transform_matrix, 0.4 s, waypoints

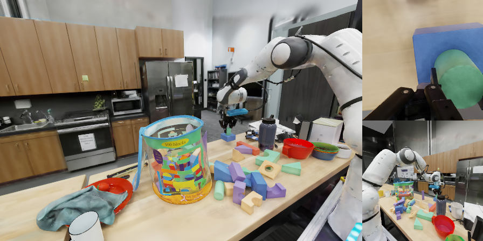R 651 -205 96, 2 0 -100, 31 95 0, 35. Camera 16 621 469, 80 -54 -27, -57 -82 -6
matrix: -0.951 0.307 0.019 0.651 0.307 0.952 -0.002 -0.205 -0.018 0.003 -1.000 0.096; gripper: 0.035

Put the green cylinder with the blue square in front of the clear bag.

matrix: -0.934 0.358 -0.009 0.561 0.358 0.934 -0.002 -0.121 0.008 -0.005 -1.000 0.209; gripper: 0.000
